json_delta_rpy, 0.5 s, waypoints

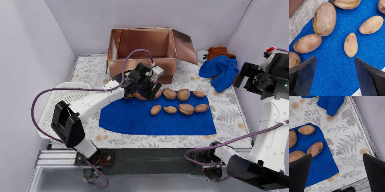R 246 -410 308, 69 -28 -67, -39 -92 -1, 84. L 303 13 173, 44 -47 -76, -72 -70 1, 66. Camera -126 23 852, 51 2 -86, 0 -100 -2

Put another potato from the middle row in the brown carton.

{"right": {"position": {"x": 0.1, "y": 0.3, "z": 0.1}, "rotation": {"roll": 0.1, "pitch": -0.1, "yaw": 0.0}}, "left": {"position": {"x": -32.5, "y": -19.6, "z": -52.3}, "rotation": {"roll": 3.1, "pitch": 2.0, "yaw": -0.5}, "grip": 0.70}}
